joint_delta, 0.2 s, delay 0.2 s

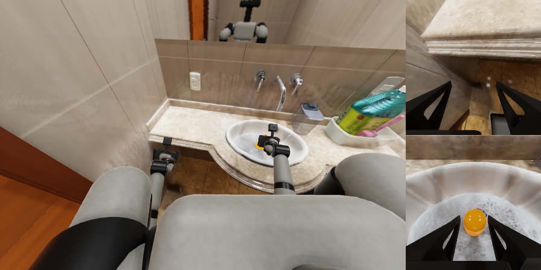R joints 13 4 16 -108 0 40 -7, 579 -329 4, 81 -15 -57, -18 -98 0, 55. L joints 28 19 4 -125 -2 44 -1, 490 276 -25, 76 13 -64, -1 -98 -22, 89. Torso joints 657. Base. Camera 66 61 585, 69 0 -73, 0 -100 0

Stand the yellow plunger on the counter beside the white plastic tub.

R502501499497501502501498
